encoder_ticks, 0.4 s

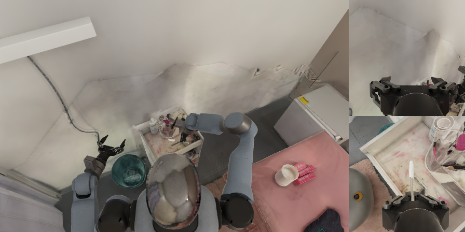R joints -148 -74 75 70 74 -26 -26, 537 -39 114, 5 24 -97, 98 -19 0, 7. L joints 96 -63 -71 -135 -41 35 24, 418 317 427, 92 -28 -27, -28 -96 3, 103. Camera -101 -11 1398, 55 1 -83, -2 -100 -2
362,1204,2900,2845,2888,1755,1751,7,3144,1332,1241,508,1586,2451,2323,103

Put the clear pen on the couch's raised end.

380,1232,2874,2829,2886,1771,1726,0,3144,1332,1241,508,1586,2451,2323,103
